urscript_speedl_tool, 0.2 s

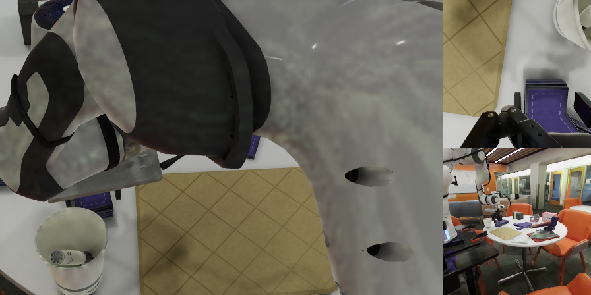R -117 829 538, 1 100 0, -96 1 -29, 64. Camera 871, 6 79 61, 100 -8 0

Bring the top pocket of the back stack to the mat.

speedl(in_tool([0.000, 0.000, -0.026, 0.00, -0.01, 0.14]), a=5)
rq_move(63)
